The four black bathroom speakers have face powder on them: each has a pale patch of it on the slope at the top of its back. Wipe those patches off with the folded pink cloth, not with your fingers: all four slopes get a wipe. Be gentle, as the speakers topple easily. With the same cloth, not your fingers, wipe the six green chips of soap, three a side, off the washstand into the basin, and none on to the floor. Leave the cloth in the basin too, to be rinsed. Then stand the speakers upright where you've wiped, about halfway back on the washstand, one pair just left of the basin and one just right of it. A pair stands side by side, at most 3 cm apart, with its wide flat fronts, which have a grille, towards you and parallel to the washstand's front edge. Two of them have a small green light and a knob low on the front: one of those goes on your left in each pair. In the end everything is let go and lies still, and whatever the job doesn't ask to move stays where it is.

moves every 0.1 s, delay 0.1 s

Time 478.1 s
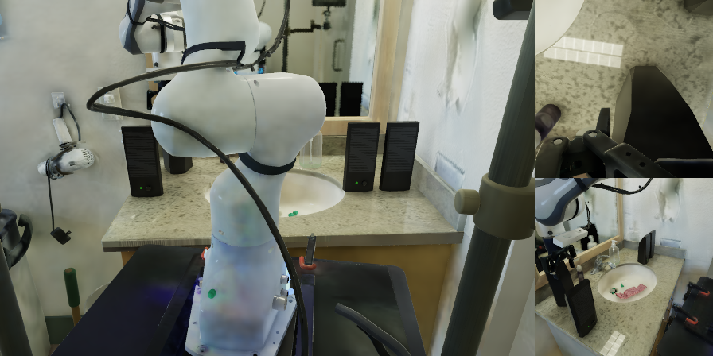C524 R428591556501600497402501482088e469488452

R495505514
R496505511
R497504508
R498502505
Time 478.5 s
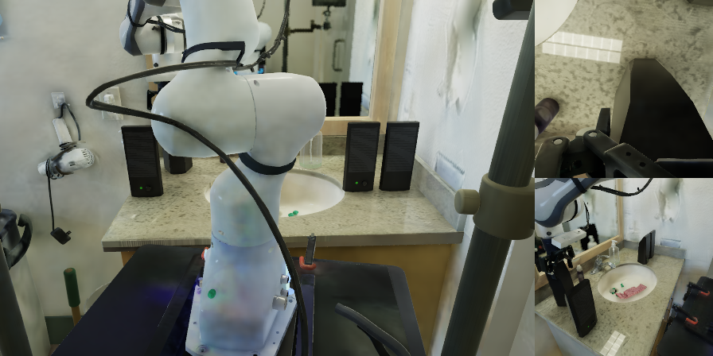C524 R427592558501600498402500482088e469490453

R499500502
hold
R500498498
R500499498
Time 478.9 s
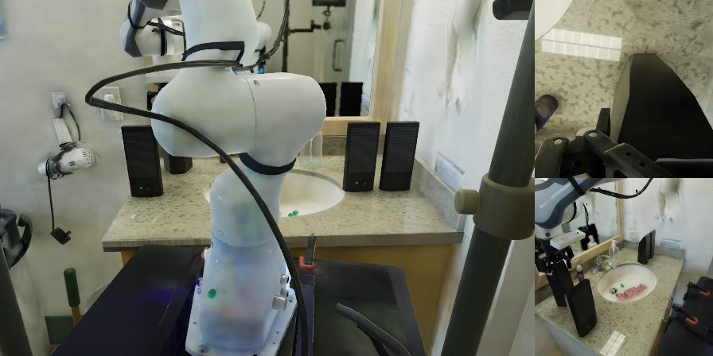C524 R426593560500600499402500483088e469491454

R500499497
R500499497
R501499498
R501499498
R502499498
R502499498
R501499498
R501499498
R501499498
R501499498
R502499498
R502499498
R502499498499500500460
R502499498499500500460
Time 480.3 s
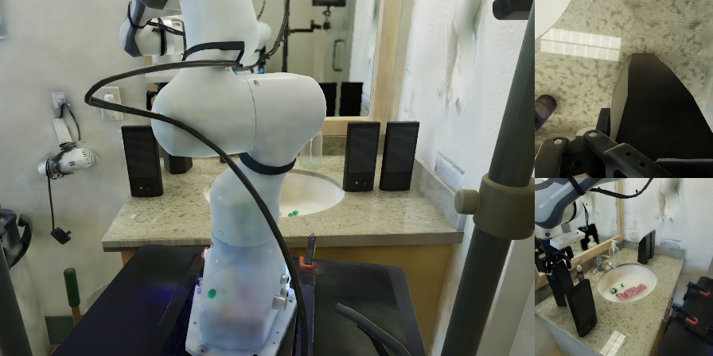C524 R426593560500600499402500483086e469491454

R501499498499500500460
R501500498499500500460
R501500498499500499460
R501500498499500499460
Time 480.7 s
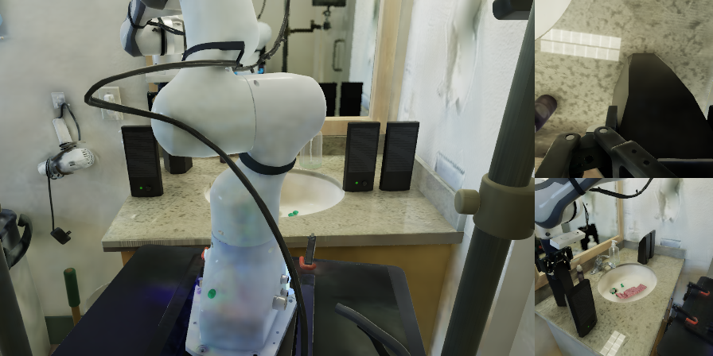C524 R426593560500600499401500483076e469491454

R501500498
R501500498
hold
hold
R501490500501498500490
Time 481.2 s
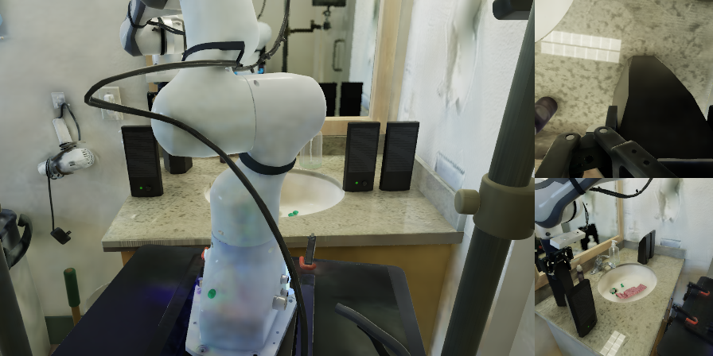C524 R426593559500600498402500483076e469491454

R501479501501497500490
R503477499501489500490
R504475498502481501490
R505477497503475502490
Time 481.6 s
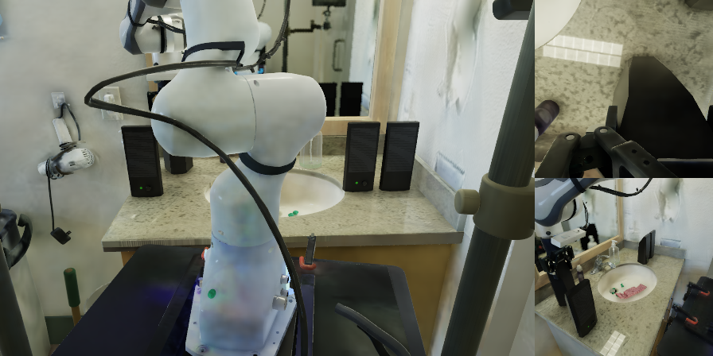C524 R427591558501600496402501479076e469490453

R507481495503472502490
R508484493503471502490
R507486494503470502490
R506487495504470502490
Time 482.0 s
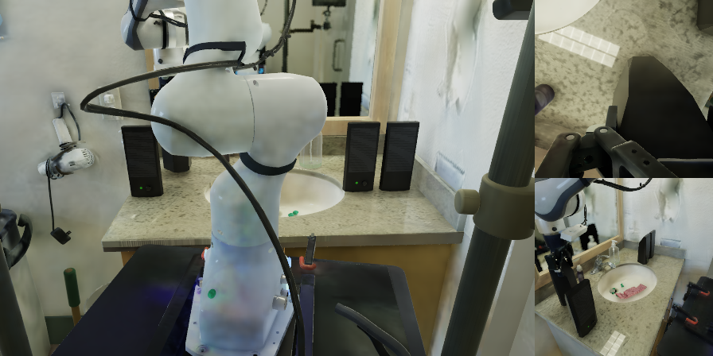C524 R429589555502600495411500455076e472487451

R505488496504470503490
R505488497505470503490
R505489498505470503490
R505489499506470503490
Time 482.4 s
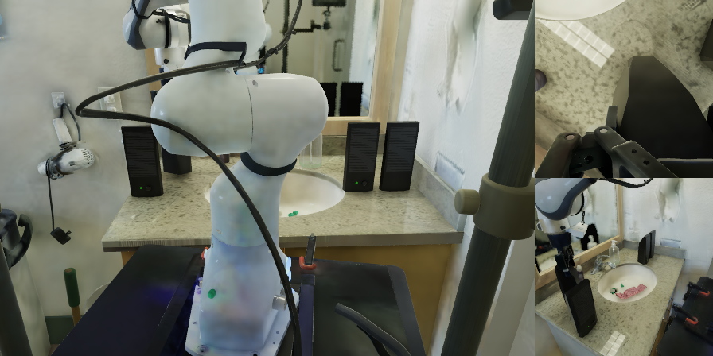C524 R432589551503600494426498432076e474484450

R504489499506470503490
R503488499506470504490
R503488499505470504490
R503488500505470504490
